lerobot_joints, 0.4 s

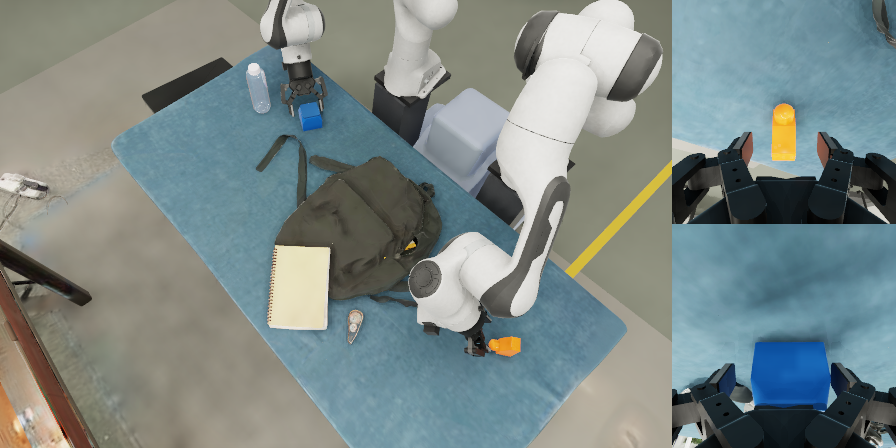R joints -16 13 -15 -153 72 136 -26, 342 -355 28, 28 54 -79, -89 46 -1, 85. L joints -2 27 17 -115 29 123 1, 495 479 94, -35 46 -82, -79 -61 0, 58. Camera 907 426 1093, -30 -35 -89, -75 66 0
{"right_j1.pos": -16.5, "right_j2.pos": 13.4, "right_j3.pos": -15.4, "right_j4.pos": -153.1, "right_j5.pos": 71.6, "right_j6.pos": 136.3, "right_j7.pos": -25.8, "right_grip.pos": 100, "left_j1.pos": -2.3, "left_j2.pos": 27.4, "left_j3.pos": 16.8, "left_j4.pos": -115.5, "left_j5.pos": 29.0, "left_j6.pos": 123.1, "left_j7.pos": 1.0, "left_grip.pos": 68}

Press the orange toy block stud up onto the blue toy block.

{"right_j1.pos": -18.1, "right_j2.pos": -3.7, "right_j3.pos": -19.5, "right_j4.pos": -158.2, "right_j5.pos": 50.6, "right_j6.pos": 135.7, "right_j7.pos": -7.8, "right_grip.pos": 100, "left_j1.pos": -2.3, "left_j2.pos": 27.4, "left_j3.pos": 16.8, "left_j4.pos": -115.4, "left_j5.pos": 29.0, "left_j6.pos": 123.1, "left_j7.pos": 1.0, "left_grip.pos": 68}
